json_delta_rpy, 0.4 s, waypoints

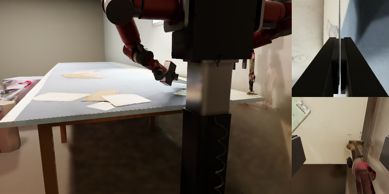R 298 -434 169, -3 -3 -100, 3 -100 3, 78. L 549 -115 80, 48 -77 -42, -22 36 -91, 1. Camera -811 572 273, 92 -32 -21, -32 -95 0

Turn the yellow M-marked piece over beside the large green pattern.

{"right": {"grip": 0.98}, "left": {"position": {"x": -1.5, "y": -1.3, "z": -6.1}, "rotation": {"roll": 0.0, "pitch": 0.5, "yaw": 1.0}, "grip": 0.00}}
